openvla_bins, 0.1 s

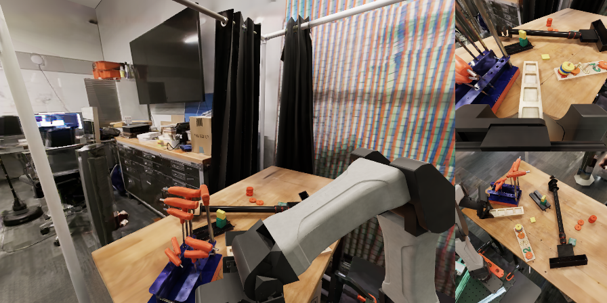R 40 331 410, -8 41 91, 100 -3 9, 51. Camera 470, -2 -97 -24

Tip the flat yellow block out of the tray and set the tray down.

128 132 128 132 127 125 151
